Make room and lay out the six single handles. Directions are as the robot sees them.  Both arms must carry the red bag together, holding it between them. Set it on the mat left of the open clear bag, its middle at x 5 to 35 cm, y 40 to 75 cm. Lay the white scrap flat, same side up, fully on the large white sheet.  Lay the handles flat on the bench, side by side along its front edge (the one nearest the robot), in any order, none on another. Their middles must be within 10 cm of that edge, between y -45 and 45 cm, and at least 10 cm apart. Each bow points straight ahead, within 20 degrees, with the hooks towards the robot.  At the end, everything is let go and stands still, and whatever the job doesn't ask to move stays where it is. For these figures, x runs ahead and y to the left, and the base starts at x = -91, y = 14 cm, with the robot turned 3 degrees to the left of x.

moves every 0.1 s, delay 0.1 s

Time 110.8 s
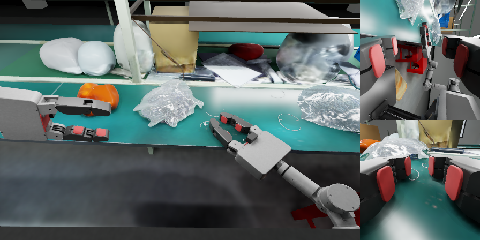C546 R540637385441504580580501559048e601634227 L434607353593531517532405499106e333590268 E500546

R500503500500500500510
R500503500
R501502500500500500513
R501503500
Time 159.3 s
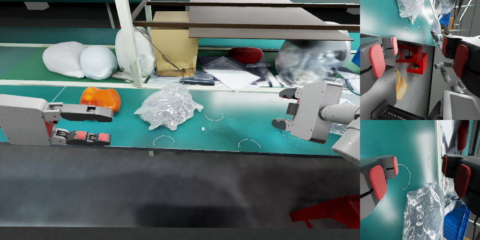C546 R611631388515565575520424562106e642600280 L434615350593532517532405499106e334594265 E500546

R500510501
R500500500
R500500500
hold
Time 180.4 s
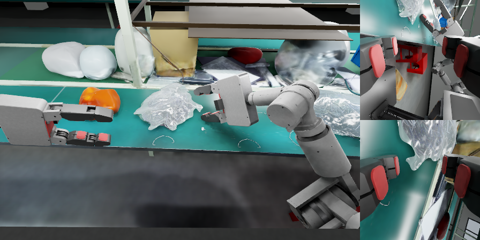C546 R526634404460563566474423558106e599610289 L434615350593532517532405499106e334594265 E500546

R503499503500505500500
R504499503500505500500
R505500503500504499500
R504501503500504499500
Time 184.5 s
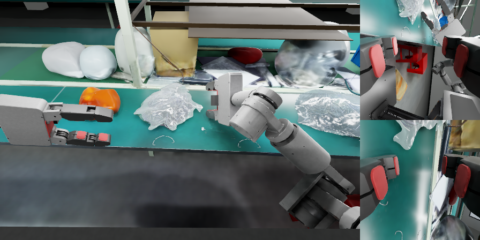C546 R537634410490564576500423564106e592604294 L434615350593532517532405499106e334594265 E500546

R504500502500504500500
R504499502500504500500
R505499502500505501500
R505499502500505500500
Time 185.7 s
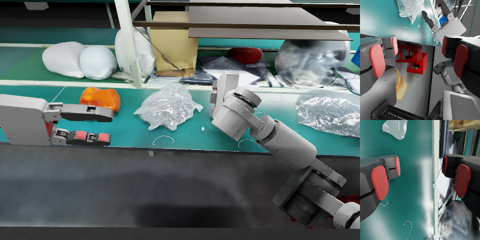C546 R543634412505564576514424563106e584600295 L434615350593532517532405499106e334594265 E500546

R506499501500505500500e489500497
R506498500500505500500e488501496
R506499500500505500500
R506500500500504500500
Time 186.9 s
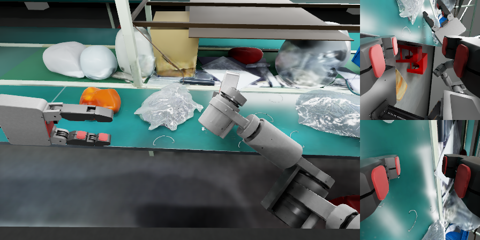C546 R550634412518564575523423560106e577599294 L434615350593532517532405499106e334594265 E500546

R504499500
R503499500
R504499499
R504499499500501500500
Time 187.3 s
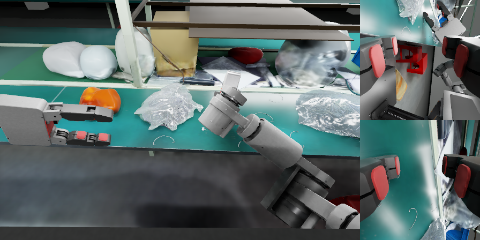C546 R552634412519564574524423560106e577599294 L434615350593532517532405499106e334594265 E500546

R504501499
R503501499
R504500499500501500500
R504500500e495500498
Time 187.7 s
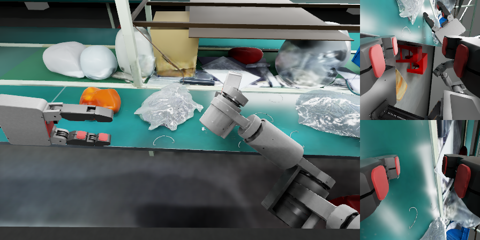C546 R553634411520564574525423559106e577599294 L434615350593532517532405499106e334594265 E500546

R504500500500502500500e495500498
R503500499
R503499499
R503499499
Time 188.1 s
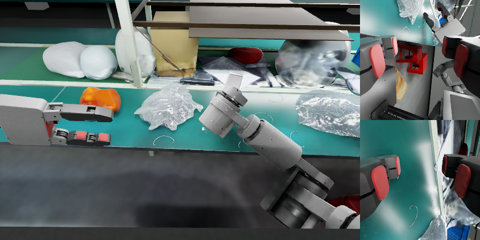C546 R555634411521564574526423559106e576599293 L434615350593532517532405499106e334594265 E500546

R502500500
hold
R500499500
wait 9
R500491500
R500483500
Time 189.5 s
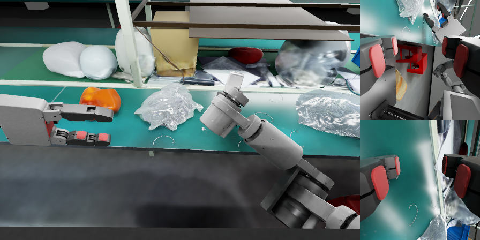C546 R556634411521564573526424559106e578600293 L434615350593532517532405499106e334594265 E500546

R495476497503491501500
R490473494506481502500
R490478491507475502500
R489482489508471502500
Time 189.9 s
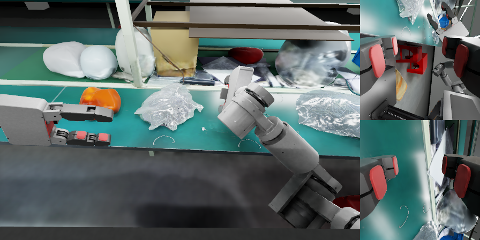C546 R552624409503559580513420559106e589606291 L434615350593532517532405499106e334594265 E500546

R487482488509470502500
R488482488509470503500
R487484488509470503500
R487484488509470503500
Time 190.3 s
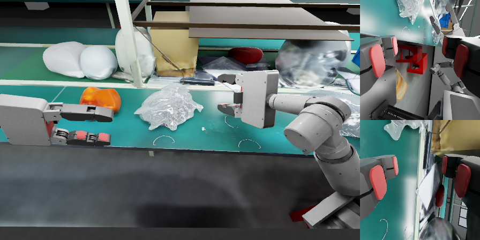C546 R547617404464548580491413548106e613614282 L435615350593532517532405499106e334594265 E500546

R485487488509469503500e544498485
R486487489509469503500e534491494
R480490485508470504500
R476492482508470504500
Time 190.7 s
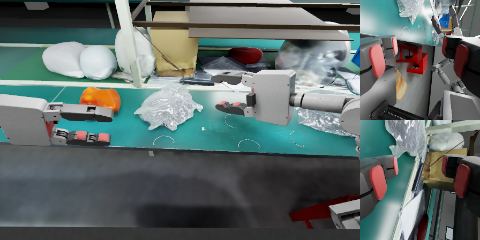C546 R540613399430537561476407529106e628612279 L435615350593532517532405499106e335594265 E500546

R470502479508469504500
R465512475508469504500
R466520475508472504500
R468525477508474503500
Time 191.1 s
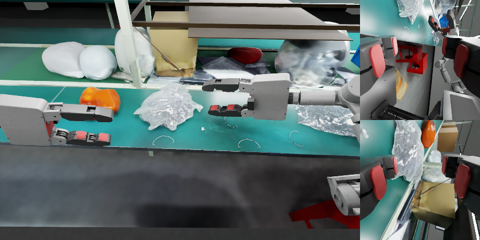C546 R527619390409528529472404505106e626602290 L435615350593532517532405499106e334594265 E500546

R481519487504486502500
R490511493501495501500e489489511
R497506499
R499502500
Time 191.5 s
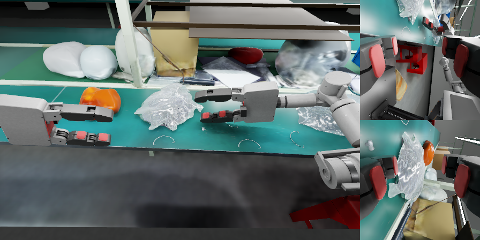C546 R523626387405526519473404498106e620594298 L435615350593532517532405499106e335594265 E500546

hold
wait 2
R498505502
R497511502
R497513502500500499500
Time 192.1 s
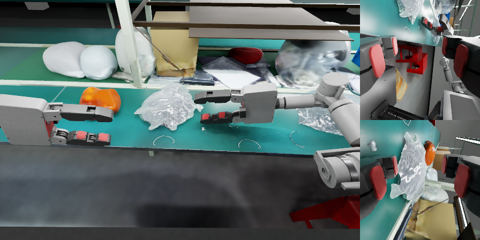C546 R522628387405526518473404498106e619594299 L435615350593532517532405499106e335594265 E500546

R498512502
R499509501
R499506500
R500504500
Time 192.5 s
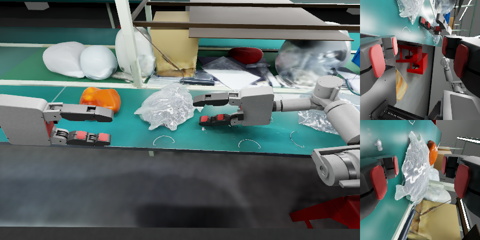C546 R521631387405526519473404498106e618593300 L435615350593532517532405499106e335594265 E500546

R500503500
R500502500
hold
hold
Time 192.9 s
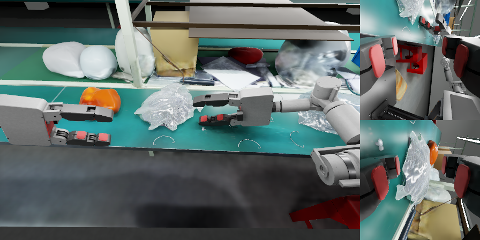C546 R521631388405526519473404498106e618593300 L435615350593532517532405499106e334594265 E500546

hold
R500500499
R500499498
R499500493
R498499489
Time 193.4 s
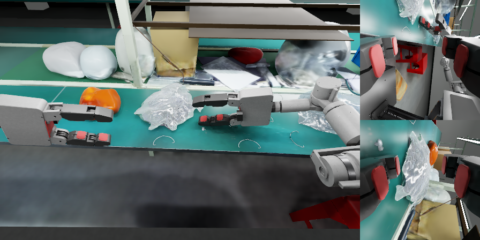C546 R521632387405526519473404497106e618595298 L435615350593532517532405499106e334594265 E500546

R498501486
R498501486
R498502486
R498500486
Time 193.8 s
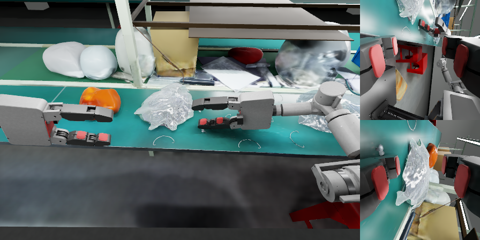C546 R520631381405526519473404497106e620603292 L435615350593532517532405499106e334594265 E500546

R498500486
R498501486
R497501486
R497501486
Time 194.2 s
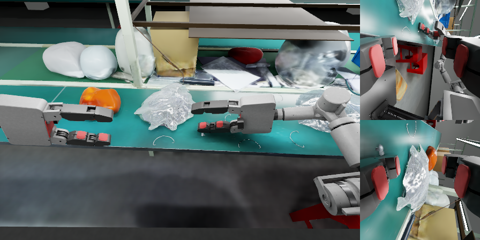C546 R519631376405526519473404498106e622608287 L435615350593532517532405499106e334594265 E500546

R498501486
R498501486
R498500486
R498500486
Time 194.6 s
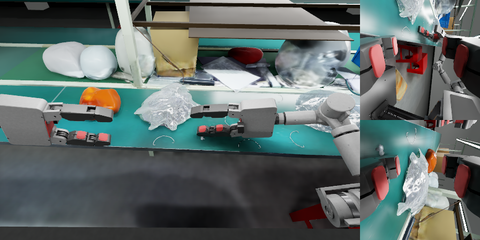C546 R518631370405526519473404498106e623613282 L435615350593532517532405499106e334594265 E500546

R498501486
R498501486
R498500486
R497501486
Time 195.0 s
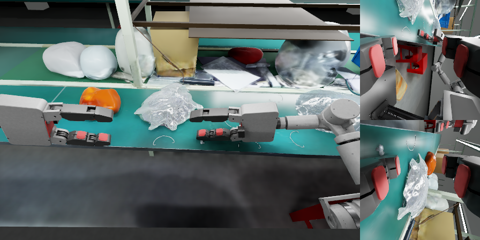C546 R517631365405526519473404498106e624616277 L435615350593532517532405499106e334594265 E500546

R498501489
R499500493
R499499497
hold
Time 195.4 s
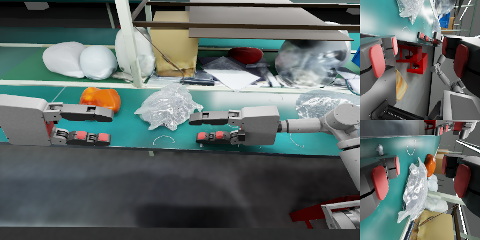C546 R516631362405526519473404497106e625618275 L435615350593532517532405499106e335594265 E500546

hold
hold
R500500500 L512501503
L526502506
R500499502 L544504511500499500500
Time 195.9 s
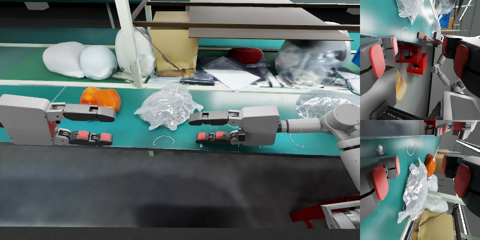C546 R516631362405526519473404498106e625617275 L440616351593532517532405499106e336595267 E500546

R500499504 L557505515
R500496504 L562506515
R500493503 L562506516
R502486488500499502500 L562506516500499501500
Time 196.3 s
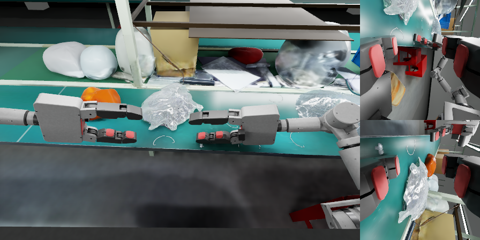C546 R516631363405526519473404498106e625618274 L464619357593532518532405500106e344600274 E500546

R503480474501499505500 L562505516e533515525
R505487455501498508500 L562505516e538515526
R506497443501496510500 L563506515
R506516451502495513500 L563507512
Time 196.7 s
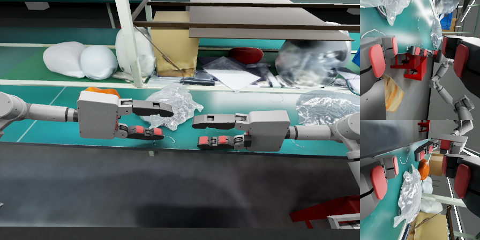C546 R518626346403517516483402497106e626622265 L490622363593532518533406500106e358605284 E500546

R504529464502496514500 L563508509
R502529492500497510500 L563510506
R500523513500498507500 L563511505
R500509515501499503500 L547517502e537512504
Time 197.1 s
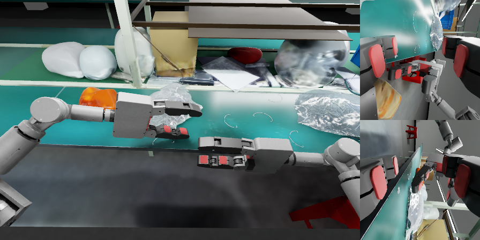C546 R519638341401502511498400494106e623626259 L516626366593532519533406500106e373609291 E500546

R499500506 L530522501e528513497
R500498502 L514518500
L504511500
L500507500
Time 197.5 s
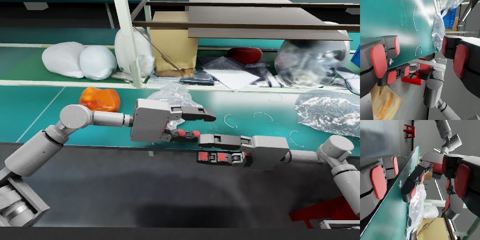C546 R519638342401501511498400493106e622625264 L524632366593532519532405500106e382612291 E500546

L500504500
L500502500
hold
hold
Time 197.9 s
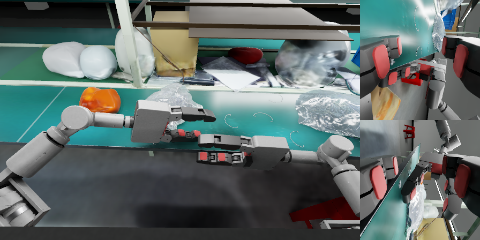C546 R519638342401501511498400493106e622625264 L524633366593532519532405500106e382612291 E500546

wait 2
R500500501
R500500502
R500500502
R500500502
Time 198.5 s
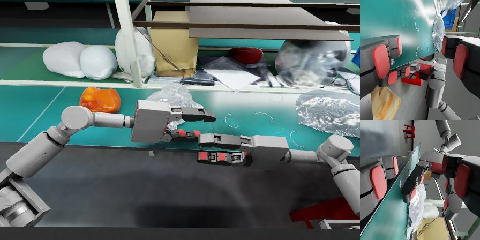C546 R519638343401501511498400494106e622625264 L524633366593532519532405500106e382612291 E500546

R500500502
R500500500
R500500500
hold
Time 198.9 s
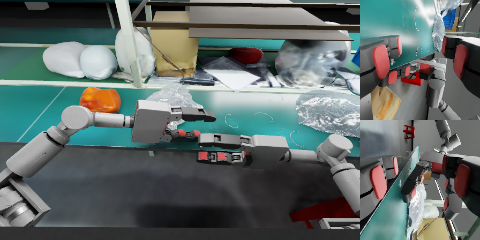C546 R519638343401501510498400494106e622625265 L524633366593532519532405500106e382612291 E500546

hold
L500500499
L500499499
L501499495
L502498491
L502500488
L502501487
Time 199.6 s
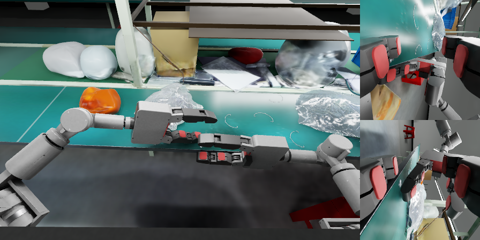C546 R519638343401501510498400494106e622625265 L525632363593532519532405500106e382613289 E500546

L503501486
L503501487
L502501489
L501501490
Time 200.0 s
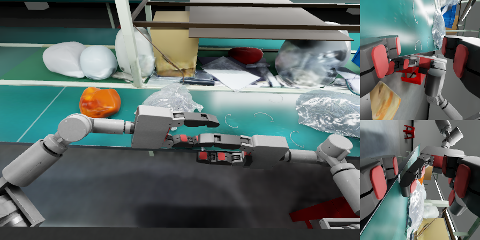C546 R519638343401501510498400494106e622625265 L526632358593532519532405499106e380616287 E500546

L501501490
L502501491
L502501493
L501501494
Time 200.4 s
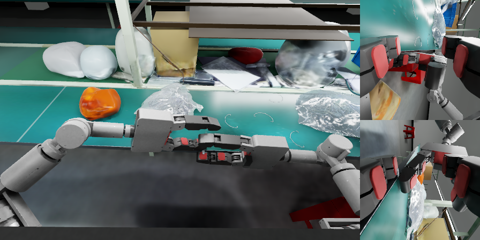C546 R519638343401501510498400494106e622625265 L527632354593531519532405499106e380617285 E500546

L500501496
L500501498
hold
hold
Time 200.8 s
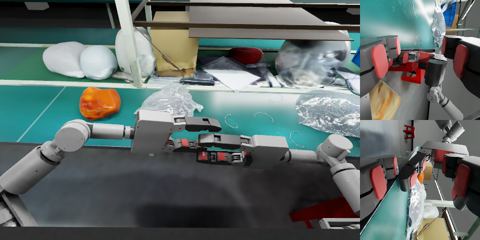C546 R519638343401501510498400494106e622625265 L527632353593531519532405499106e380617284 E500546

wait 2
L500497499
L500495499
L499491501
L498486503
L482480505
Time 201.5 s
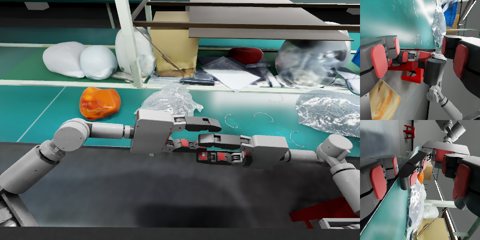C546 R519638343401501510498400493106e622625265 L527630353593532518533406500106e377616285 E500546

L466476505
R500499499 L449483499
R500499498 L441490491
R500499495 L437494488
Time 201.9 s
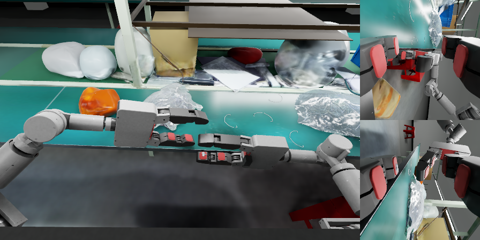C546 R519638343401501510498400494106e622625264 L508623353593532518533405500106e366612282 E500546

R500499493 L437495487
R500485495 L437494487
R500472497 L437494487
R502466501 L437493487
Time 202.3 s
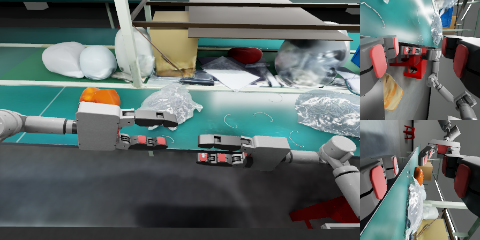C546 R519632341401501510498400494106e623625262 L481620348593532519533406500106e349608271 E500546

R504466505 L437493487
R513477522500507500500 L437493487499500500500e481491474
R522486538501513499500 L437493487e485491477
R527494544500515499500 L438493487
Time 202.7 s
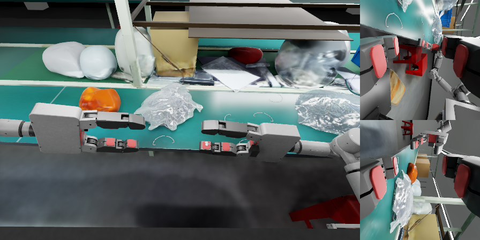C546 R524622349402501519498400493106e626625261 L455618343593533518533406500106e339603260 E500546

R527497544500515499500 L438493487
R527497544500514500500 L455495490
R527498545500514500500 L472497493
R526498545500514499500 L488497497
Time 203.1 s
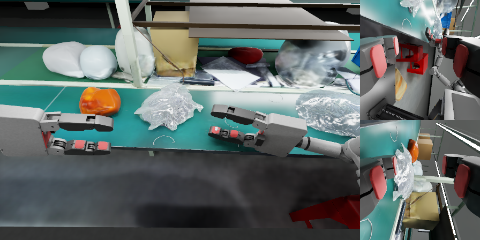C546 R535621368408502539496400494106e627626257 L436616339593532518533406501106e334599255 E500546

R526499546500514499500 L497499499
R525498546500513500500
R524499546500513500500
R522499547500514499500
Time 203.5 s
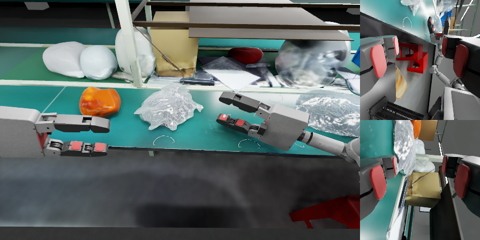C546 R546620387417502556493400495106e626626257 L435616339593533518533406501106e334599254 E500546

R522499548500515499500
R521500547501516499500
R521501547501516499500
R521501547500516499500
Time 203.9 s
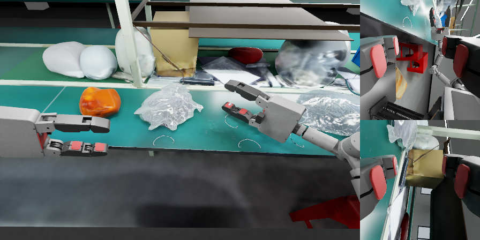C546 R556622407433504574491400497106e621627259 L435616339593533518533406501106e334599254 E500546

R520500548500516499500e476503508
R519501548500516498500e472502512
R517501548500516498500
R517500544501514499500
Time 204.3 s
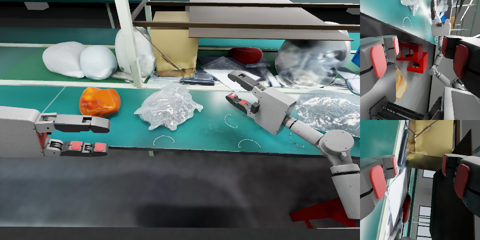C546 R564622427452505588488401499106e612628262 L435616339593533518533406501106e334599254 E500546

R514500538501512499500
R510499526500508500500
R505498516500505500500
R502498507
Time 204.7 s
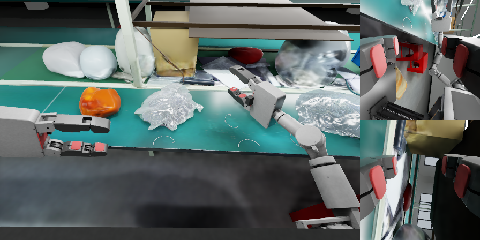C546 R569622439463505593487401500106e604627267 L435616339593533518533406501106e334599254 E500546

R500499502
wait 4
B505500500
B510500500
B515500500
